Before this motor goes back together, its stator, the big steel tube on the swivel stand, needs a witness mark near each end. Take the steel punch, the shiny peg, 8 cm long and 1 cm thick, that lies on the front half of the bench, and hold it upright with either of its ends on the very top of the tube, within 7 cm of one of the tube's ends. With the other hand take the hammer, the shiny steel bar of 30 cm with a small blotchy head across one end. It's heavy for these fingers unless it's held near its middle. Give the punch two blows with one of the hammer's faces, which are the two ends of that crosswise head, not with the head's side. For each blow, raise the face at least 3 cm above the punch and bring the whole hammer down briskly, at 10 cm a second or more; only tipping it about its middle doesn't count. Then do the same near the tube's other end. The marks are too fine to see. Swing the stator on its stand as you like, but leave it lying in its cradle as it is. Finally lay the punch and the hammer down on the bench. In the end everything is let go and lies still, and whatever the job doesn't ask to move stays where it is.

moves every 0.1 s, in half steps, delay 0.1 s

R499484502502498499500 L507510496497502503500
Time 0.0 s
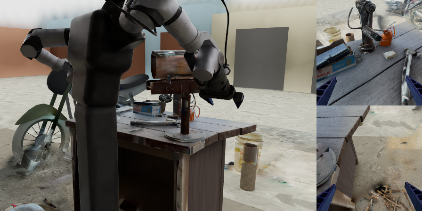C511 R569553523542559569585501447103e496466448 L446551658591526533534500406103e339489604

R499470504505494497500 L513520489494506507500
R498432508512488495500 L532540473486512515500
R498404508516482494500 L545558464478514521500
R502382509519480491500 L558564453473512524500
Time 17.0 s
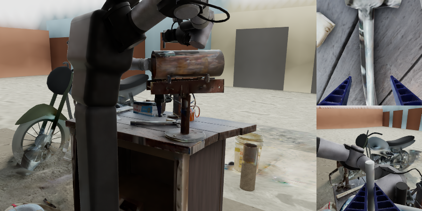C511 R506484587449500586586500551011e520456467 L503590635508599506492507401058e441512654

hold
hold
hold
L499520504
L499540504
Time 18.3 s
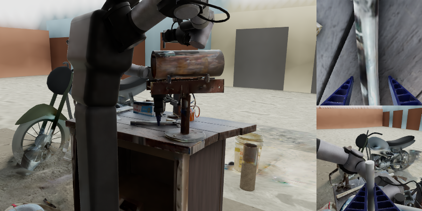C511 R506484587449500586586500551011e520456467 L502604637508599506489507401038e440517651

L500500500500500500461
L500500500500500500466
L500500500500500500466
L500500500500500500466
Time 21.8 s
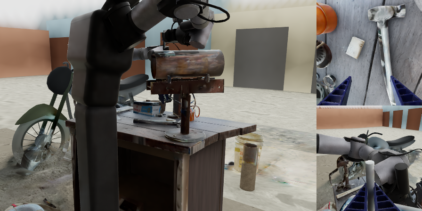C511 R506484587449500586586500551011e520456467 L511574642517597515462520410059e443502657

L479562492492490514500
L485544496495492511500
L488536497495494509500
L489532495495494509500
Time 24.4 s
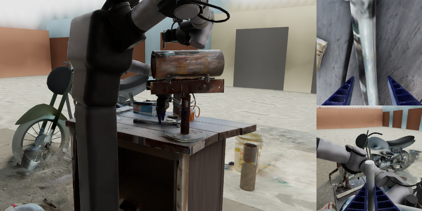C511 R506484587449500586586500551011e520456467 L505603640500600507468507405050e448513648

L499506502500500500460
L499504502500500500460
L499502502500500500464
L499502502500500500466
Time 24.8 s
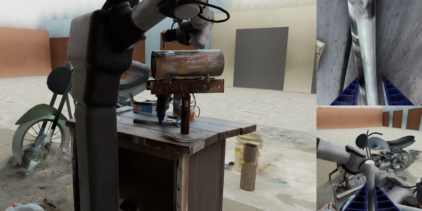C511 R506484587449500586586500551011e520456467 L505604640500600507468507405034e448513648

L499502502500500500466
L499502502500500500466
L499498502
L499496502
L499490502
L499484502
L501486502
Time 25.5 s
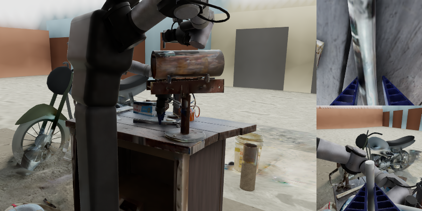C511 R506484587449500586586500551011e520456467 L504603640500600507468507406034e447513648

L505490503
L505494503
L505494503
L505494503
L505494503
L503494503
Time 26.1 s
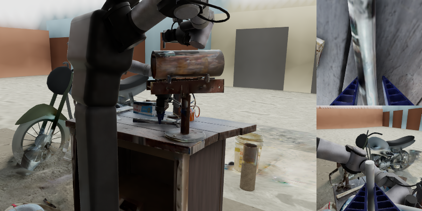C511 R506484587449500586586500551011e520456467 L504602640500600507468507406034e447512649

L501496502
hold
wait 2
L500494500
L502488501
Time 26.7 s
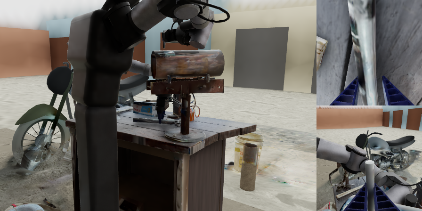C511 R506484587449500586586500551011e520456467 L504602640500600507468507405034e447512649

L506474502503500497490
L508462502
L512448503504504493490
L515436504505504489490
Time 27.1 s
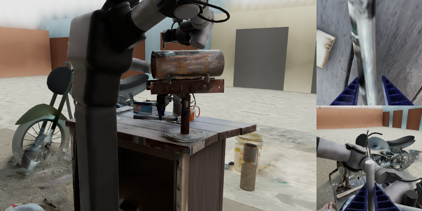C511 R506484587449500586586500551011e520456467 L506594641503600509468510406034e446508652

L519420505506506485490
L523410506507508481490
L527398507510508478490
L527392507511510476490
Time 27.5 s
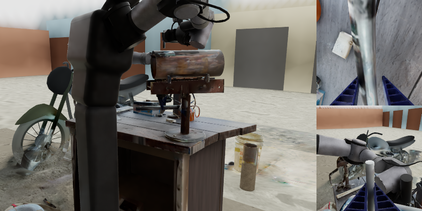C511 R506484587449500586586500551011e520456467 L509579642513598514466517407034e443502657

L531388506511510474490
L529390508512510472490
L529390506512510472490
L529388508512510472490
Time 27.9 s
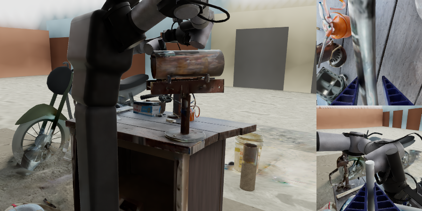C511 R506484587449500586586500551011e520456467 L514556644532593520465531412034e439493662

L529388506511512468490
L527388507511512466490
L526390503511512466490
L527388501511512466490
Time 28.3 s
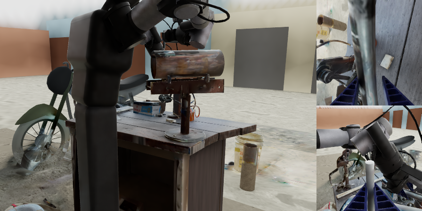C511 R506484587449500586586500551011e520456467 L520534646553582523466545417034e433485666

L525390500512514464490
L523390500512516462490
L520396495512518462490
L517400492512520464490
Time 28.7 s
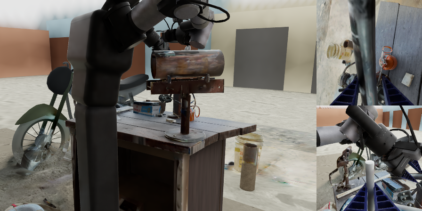C511 R506484587449500586586500551011e520456467 L524511646574563523472560425034e425479669

L512406487512522464490
L510408486512522462490e446508508
L508420477512526462490e445514506
L505424474512528464490
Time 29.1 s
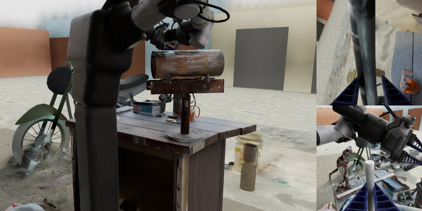C511 R506484587449500586586500551011e520456467 L527492642591539513479573435034e414478671

L500436469515528469490
R500502500 L501440465517530469490
R500506500 L501450457516534471490
R500510500 L499454456517532474490
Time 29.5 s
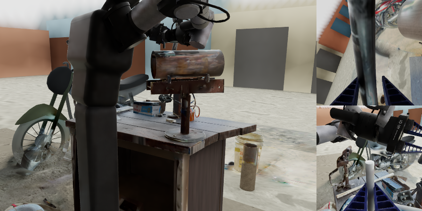C511 R506484587449500586586499551011e520456467 L527477633599513491484585450034e403479671

R501512498498500499490 L499458456517532476490
R501514498 L500458452519534476490
R501512498499500498490 L503460451520534478490
R500510500 L503462449522534479490
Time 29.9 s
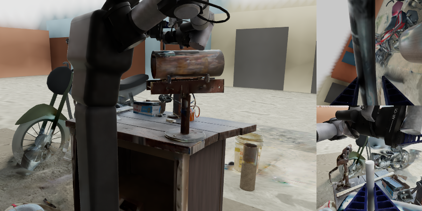C511 R506486587448501586586499552011e520456468 L527469623595500470488592464034e400478670

R502508501 L506460448522534479490
R502506501 L506462448520534480490
L507460450522532481490
L507462450522530481490
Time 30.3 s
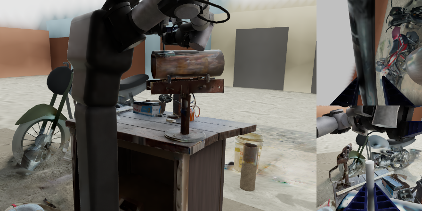C511 R506487587448502585585498552011e521456468 L528462611584494446495598481034e405470670

L507468458517526484490
L507474465514522487490
L508482479511514490490
L503486488506508493490
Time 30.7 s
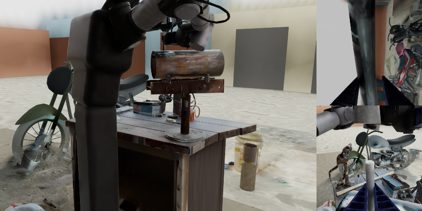C511 R506487587448502586586499552011e521456468 L529455602571493430504600495034e412463669

L501494496
hold
hold
hold
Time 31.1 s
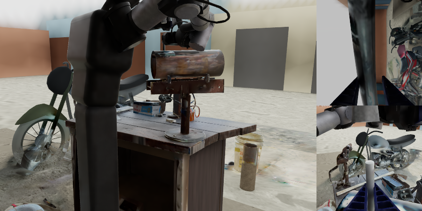C511 R506487587448501586586499552011e521456468 L529455601570493429505600495034e413462668

R500504500
R500506500
R500506500
R500506500
R500506500
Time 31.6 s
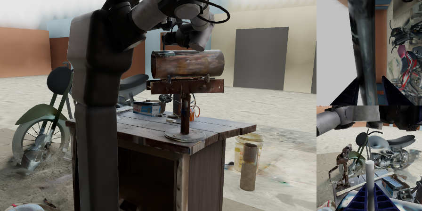C511 R506487587448501586586498552011e521456468 L529455601570493429505600495034e414462668

R500506500
R500506500
R500506500
R501506498
R501506498
R500506500
R500506500
R500506500
R500506500
R500506500
R500506500 L503502503
R500506500 L504502507
R500506500 L502514507
R500506500 L501526502
R500506500 L500568500
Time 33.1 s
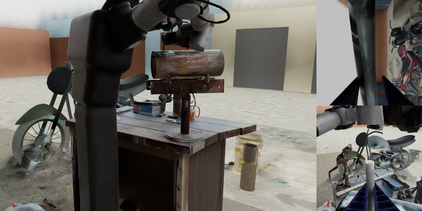C511 R506487587448501586586498552011e521456468 L530456602570493429506600495034e414464669

R500506500 L498602499
R500506500 L500528500
R500506500 L498430499
R501506498 L498418499
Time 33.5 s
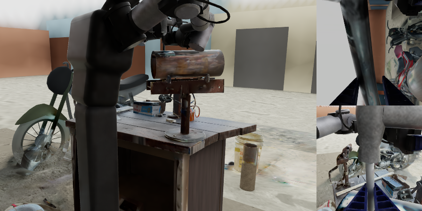C511 R506487587448501585585498552011e521456468 L530464602570493429504600494035e414469670

R501506498 L501460502
R500506500 L503506503
R500506500 L499518502
R501506498 L500566500
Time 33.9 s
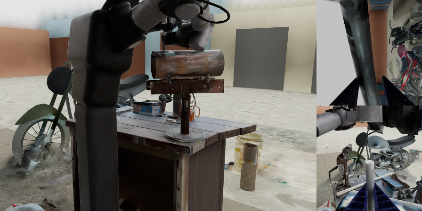C511 R506487587448501585585498552011e521456468 L530458603570493429506600495035e414466669

R500506500 L499600498
R500506500 L500528500
R501506498 L498428499
R500506500 L498418499
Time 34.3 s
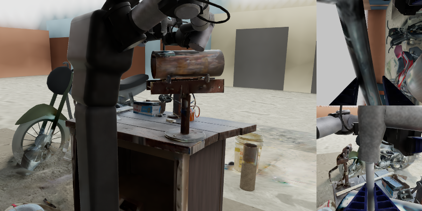C511 R506487587448501585585498552011e521456468 L530466603570493429504600494036e415470670

R500506500 L501462502
R501506498 L503494505e502502501
R500506500 L499496502
R500506500
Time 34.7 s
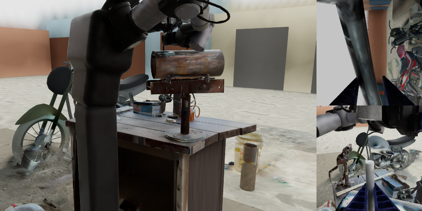C511 R506487587448501585585498552011e521456468 L530457603570493429505600495036e414465669

R501506498
R500506500
R500506500
R501506498
R500506500
R500506500
R501506498
R500506500
R500506500
R500506500
R500494500 L500488500
R501482498 L500478500
R529462506501504498490 L524458511501496498490
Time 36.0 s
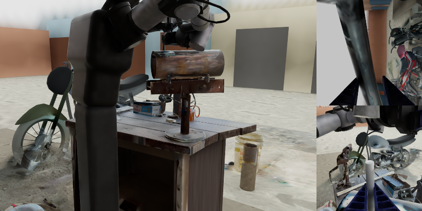C511 R506487587448502586586500552011e521456468 L530456603570493429505600495036e415465669

R557440517502510499490 L550448522502490499490
R588446526505518497490 L580454532505484497490
R608462529503522495490 L601466539505480495490
R618474532503524497490 L610478546505478495490
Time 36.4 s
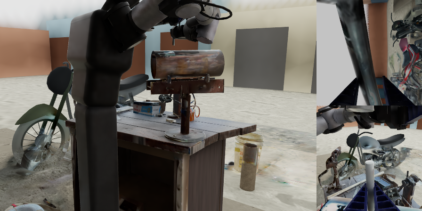C511 R524480591460503592592500540011e522455470 L545447608576493436507600498036e425460666

R618474532502524499490 L609482548505478495490
R618482532502524499490 L607486547505478495490
R620484532502524499490 L607488547505478495490
R612496530502522499490 L598500543505480495490
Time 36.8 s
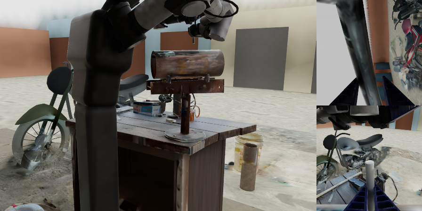C511 R549478597477503597597500523011e526453477 L567445616585493447510599503036e440460660

R606502528503520497490 L591510541505480495490
R565512519502512499490 L558520530503488497490
R528514510502506499490 L528526518501494498490
R505510505 L510518511
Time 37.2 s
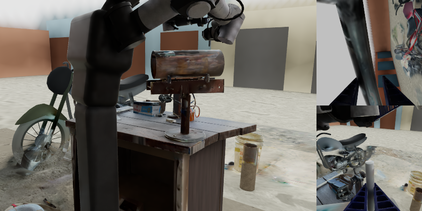C511 R564482600487503599599499513011e530454483 L580449621589492454512599507036e450462654

R498500506 L501510502
R495496505 L499504502
R495496505 L499506502
R493496504 L499506502
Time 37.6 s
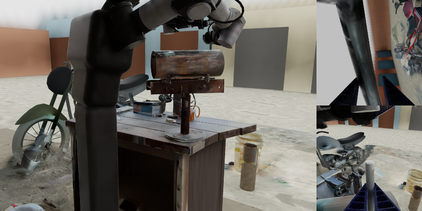C511 R565485600489503599599499512011e531455484 L580452622589492455512599507036e450465655

R493498504 L499506502
R493500504
R493502504 L500500500
R493502504
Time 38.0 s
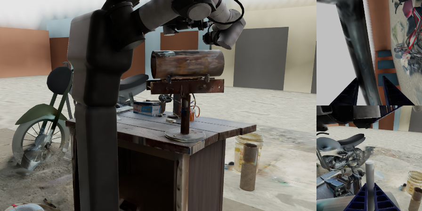C511 R565485600488502599599498512011e531455484 L580453622589492455512599507036e450466655

R493502504
R493502504
R493500502
R493500502
R493502502
R493502502
R493500502
R493502502
R493502502
R493500502
R493502502
R493502502
R493504502
R493506502
R495506503
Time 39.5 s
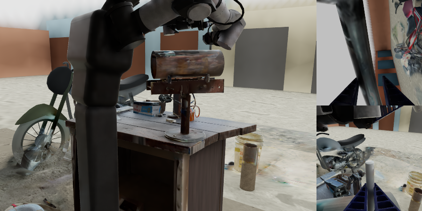C511 R565486600488501599599498512011e531456485 L580453622589492455512599507036e450466655

R495504503
R493504502
R493506502
R495506503
R495504503
R493504502
R493506502
R495506503
R495504503
R493504502
R493506502
R495506503
R495504503 L502506499
R493504502 L503510497
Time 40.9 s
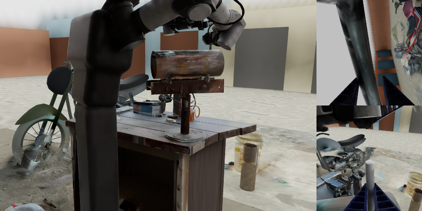C511 R565486601488501599599498512011e531456485 L580453622589492455513599507036e450466655

R494506500 L503524497
R496504501 L502534499
R495504503 L502574499
R493506502 L501608498
